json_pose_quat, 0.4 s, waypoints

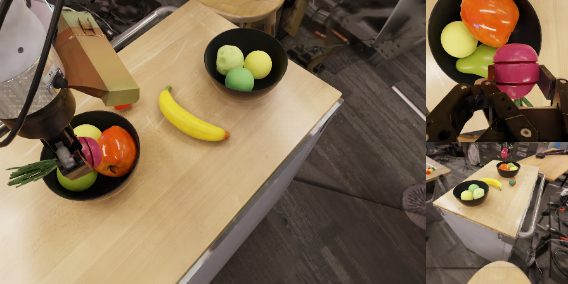R 602 -179 143, -7 -3 -100, 95 -30 -5, 50. Camera 879 -195 553, -30 35 -89, 76 65 0
{"arm": {"position": [0.602, -0.179, 0.143], "rotation": [0.008, -0.805, -0.592, 0.035], "gripper": 0.050}}

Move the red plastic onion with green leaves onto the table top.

{"arm": {"position": [0.698, -0.091, 0.093], "rotation": [0.102, -0.735, -0.660, -0.116], "gripper": 0.009}}
